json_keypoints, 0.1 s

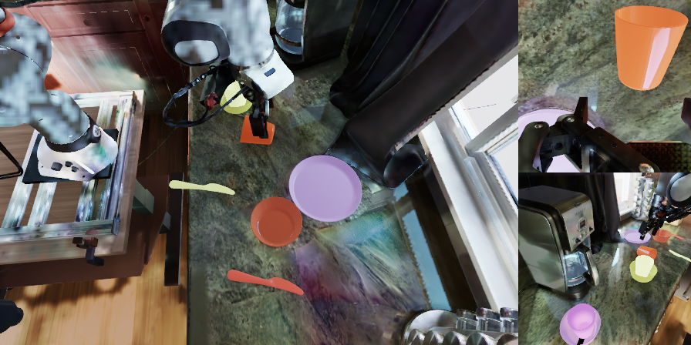R 515 -51 110, 17 -3 -99, 22 97 1, 88. Camera 463 -475 676, 3 45 -89, 100 -7 0
{"arm": {"points": [494.6, -48.2, 227.8, 502.5, -104.1, 108.8, 526.8, 1.5, 110.2]}}

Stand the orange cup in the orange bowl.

{"arm": {"points": [459.8, -28.6, 226.4, 474.8, -88.5, 110.1, 500.0, 17.0, 109.6]}}
